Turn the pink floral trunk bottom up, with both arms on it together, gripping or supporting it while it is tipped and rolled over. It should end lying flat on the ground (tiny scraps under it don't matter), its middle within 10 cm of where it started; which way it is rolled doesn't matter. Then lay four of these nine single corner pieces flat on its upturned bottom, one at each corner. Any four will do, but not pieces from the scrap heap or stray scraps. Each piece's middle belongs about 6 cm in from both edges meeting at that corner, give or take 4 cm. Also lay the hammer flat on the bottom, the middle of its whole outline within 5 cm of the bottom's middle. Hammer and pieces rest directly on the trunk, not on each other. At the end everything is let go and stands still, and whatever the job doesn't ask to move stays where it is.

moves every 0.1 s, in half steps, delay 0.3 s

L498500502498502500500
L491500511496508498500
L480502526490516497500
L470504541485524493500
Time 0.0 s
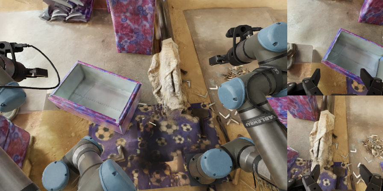C561 R579648375497588548600498510087 L380649358498587548600498507088

L461510554481530492500
L453518562479538490500
L448528573477544488500
L445542581476548484500
L444554589478550482500
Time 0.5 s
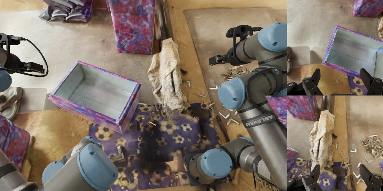C561 R579648375497588548600498510087 L373650367511592537599492488088

L446570591480550478500
L448582589480550478500
L453592584482550476500
L461596580486548475500
L470598571488542475500
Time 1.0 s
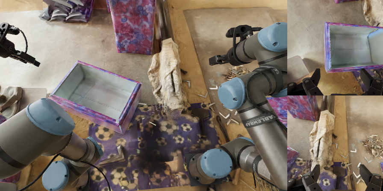C561 R579648375497588548600498510087 L362662385533593514587476457088

L477594560490536479500
L484582546492530481500
L489562533495522484500
L496540520497512490500
L499518510500506496500
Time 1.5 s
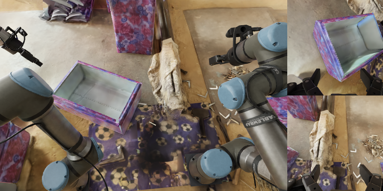C561 R579648375497588548600498510087 L354683401551586490562456435088

L500504502
hold
hold
hold
L497526508498504498500
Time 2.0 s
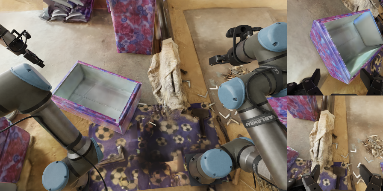C561 R579648375497588548600498510087 L353690405555582484554451431088

L494592521495512490500
L495674533494524480500
L503726532494530474500
L512724521496530474500
L513662509496522480500
L508578501499510490500
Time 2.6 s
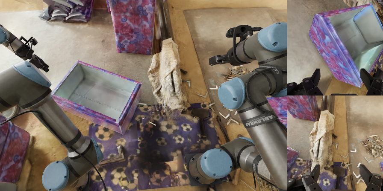C561 R579648375497588548600498510087 L352710409559577477543446428088

L502520500
hold
hold
hold
R492506505
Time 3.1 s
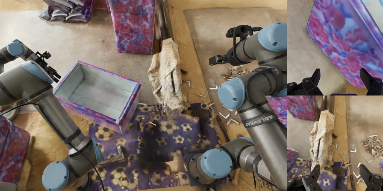C561 R579648375497588548600498510087 L354736410564570468528440425088

R473522514500498504500
R444546527503496508500
R413570536503492512500
R389590536503490516500
R372606530504490518500
R363616514502488520500
R357622499502488522500
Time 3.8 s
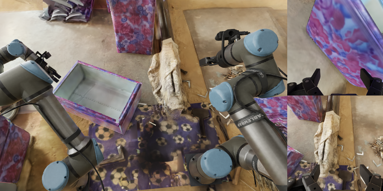C561 R568657380491586550599504513087 L354736410564570468528440425088

R364620480500486522500
R374616463498486522500
R391606452496486520500
R409594448496488518500
R431578450495490514500
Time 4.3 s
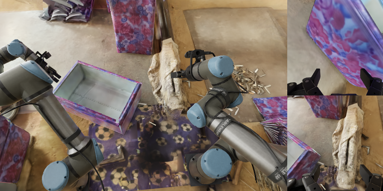C561 R538683380472582549595520522087 L354736410564570468528440425088

R450558458497492510500
R471536470497496506500
R487516485
R498504496
hold
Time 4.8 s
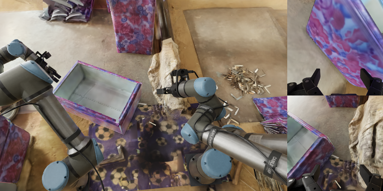C561 R520701370458579544590532529087 L354736410564570468528440425088

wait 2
R496504500
R482514502500498504500
R462526503499496506500
R444542501497494508500
R433552496495492509500
R427564490495490510500
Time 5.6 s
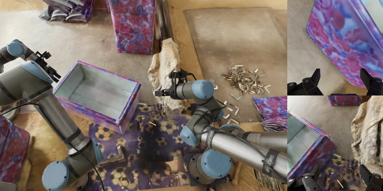C561 R516705369455578543589534530087 L354736410564570468528440425088

R424570485495490512500
R426574477493490515500
R433574470493490513500
R443572465493490513500
R452568462493490511500
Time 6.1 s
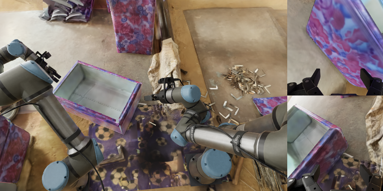C561 R500718367445575537583543535087 L354736410564570468528440425088

R462558461493490511500
R471548464495492509500
R479536472497494506500
R488522481
R495510492
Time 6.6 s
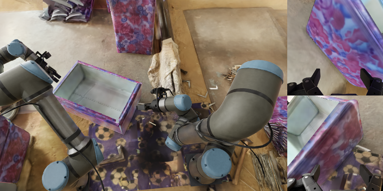C561 R490732360437572529576552538087 L354736410564570468528440425088

hold
hold
hold
hold
R494506503500500500460 L508506497500500500460
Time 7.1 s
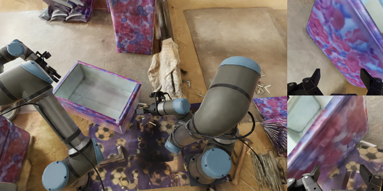C561 R488736357435571527575554539087 L354736410564570468528440425088

R488514505500500500460 L514514495500500500460
R484518505500500500460 L518518494500500500460
R484518505500500500460 L518518494500500500460
R484518505500500500460 L518518494500500500460
R484518505500500500460 L518518494500500500460
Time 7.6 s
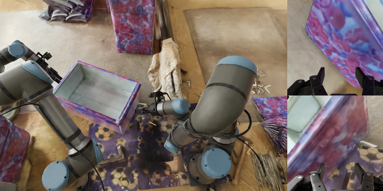C561 R486737357435571527575554539054 L356738410564570468528440425056

R490512503500500500470 L512512497500500500470
R490510503500500500485 L512510497500500500484
R490510503500500500495 L512510497500502500495
R488514503 L514512495
R490512503 L512512497
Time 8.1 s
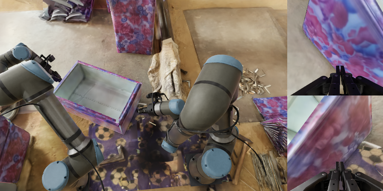C561 R484741358435571527575554539000 L359741408564570468528440425001

R492510503 L510510495
R492508503 L510510497
R492508503 L508508497
R494506501 L506506499
R494506501 L506504499
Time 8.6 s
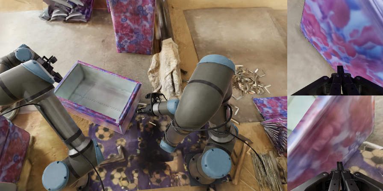C561 R482743359435571527575554539000 L361743408563570468528441425001

R496506500 L506506497
R494508503 L508506497
R494506503 L506506497
R494504503 L506504499
R496504500 L506504499
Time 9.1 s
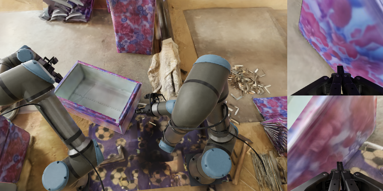C561 R480745360435571527575554539000 L362745407563570468528440425001

R496504500 L506504499
R496504500 L504504500
R496502500 L504502500
R496500500 L506500497
R494500501 L506500497
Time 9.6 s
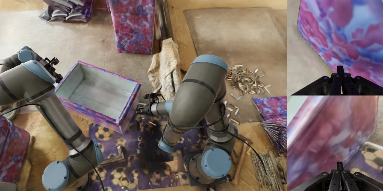C561 R480746360435571527575554539000 L363746407563570468528441425001

R494500503 L506500497
R494500503 L506500499
R496500502 L506500499
R496500500 L506500499
R494500501 L506498499
